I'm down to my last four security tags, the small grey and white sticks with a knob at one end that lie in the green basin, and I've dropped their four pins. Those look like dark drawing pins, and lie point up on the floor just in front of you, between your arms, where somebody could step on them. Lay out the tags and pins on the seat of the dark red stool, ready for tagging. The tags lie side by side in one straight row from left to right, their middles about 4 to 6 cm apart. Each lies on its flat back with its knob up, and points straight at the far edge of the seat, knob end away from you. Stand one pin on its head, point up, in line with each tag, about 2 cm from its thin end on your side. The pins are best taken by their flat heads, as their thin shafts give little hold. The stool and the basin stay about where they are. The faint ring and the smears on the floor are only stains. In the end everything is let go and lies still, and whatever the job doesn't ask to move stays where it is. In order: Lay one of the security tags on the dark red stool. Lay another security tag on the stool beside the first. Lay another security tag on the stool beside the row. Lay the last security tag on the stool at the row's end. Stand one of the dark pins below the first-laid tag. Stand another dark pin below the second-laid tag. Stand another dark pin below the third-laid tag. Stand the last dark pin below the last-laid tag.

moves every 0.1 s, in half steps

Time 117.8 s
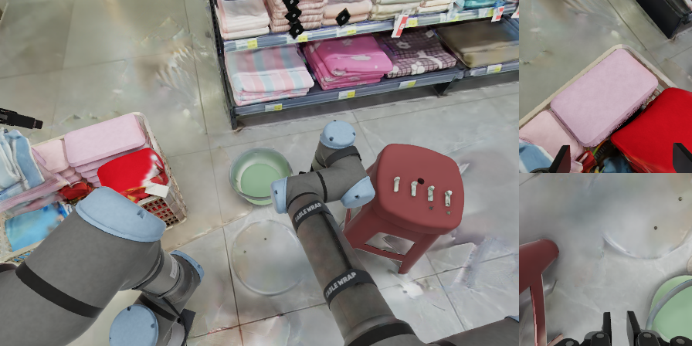C561 R543712347499600500405499530018 L350645369514588546596499472087

R294650451
R288656428
R331626436
R346618427
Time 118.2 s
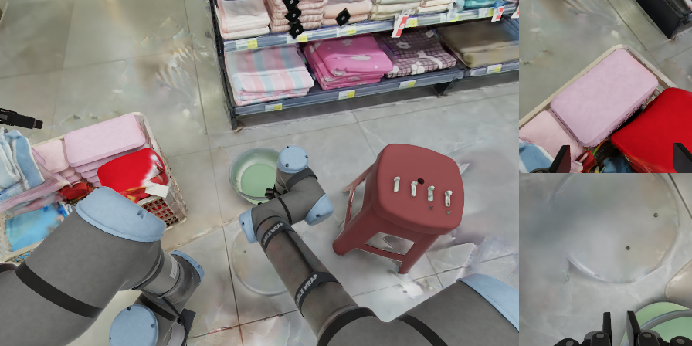C561 R520729341499600500405499530018 L350645369514588546596499472087

R385590436
R421564453
R452540470
R474524484
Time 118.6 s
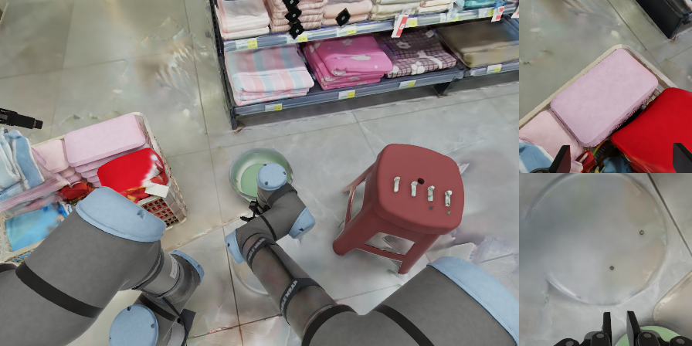C561 R509737335499600500405499530018 L350645369514588546596499472087

R488514491
R495508495
R497506497
R500504498
